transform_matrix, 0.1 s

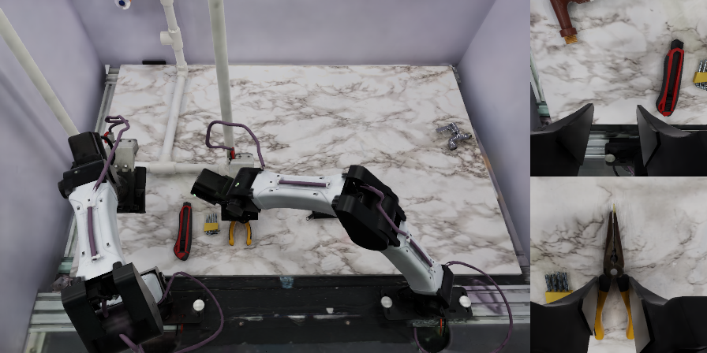R 236 125 26, 51 2 -86, 2 -100 -1, 36. L 204 373 125, 42 0 -91, 1 -100 0, 53. Camera -193 82 942, 50 -2 -86, -2 -100 1
right matrix: 0.860 0.018 0.510 0.236 0.008 -1.000 0.022 0.125 0.510 -0.015 -0.860 0.026; gripper: 0.036
left matrix: 0.908 0.005 0.419 0.204 0.004 -1.000 0.004 0.373 0.419 -0.002 -0.908 0.125; gripper: 0.053

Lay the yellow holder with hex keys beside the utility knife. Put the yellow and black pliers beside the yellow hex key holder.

right matrix: 0.858 0.016 0.513 0.234 0.019 -1.000 0.000 0.123 0.513 0.009 -0.858 0.023; gripper: 0.026
left gripper: 0.054
